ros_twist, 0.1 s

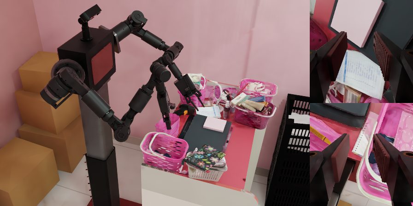R 448 -114 209, 16 12 -98, 32 -94 -6, 31. L 543 212 135, 60 0 -80, -74 -39 -56, 35. Camera 869 -1471 1321, -29 77 -56, 94 35 0

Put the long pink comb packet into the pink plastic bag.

right_twist: {linear: {x: 0.077, y: -0.159, z: 0.046}, angular: {x: -0.18, y: 0.28, z: -1.45}}
right_gripper: {position: 0.032}
left_twist: {linear: {x: -0.057, y: 0.065, z: 0.064}, angular: {x: -0.70, y: 0.68, z: 1.45}}
left_gripper: {position: 0.037}
